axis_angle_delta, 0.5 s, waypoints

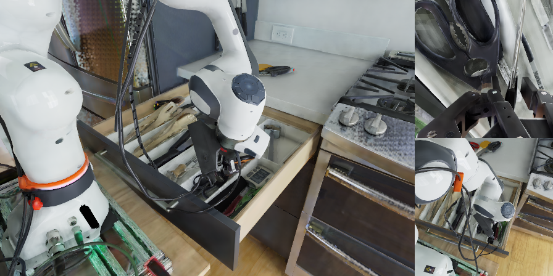R 387 -104 -111, 19 37 -91, 41 81 42, 32. Camera -63 -514 412, 56 59 -57, 72 -70 -2

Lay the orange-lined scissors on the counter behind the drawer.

position: 0.2 -0.2 0.0; rotation: 0.33 -0.87 -0.36 0.2; gripper: 3.2
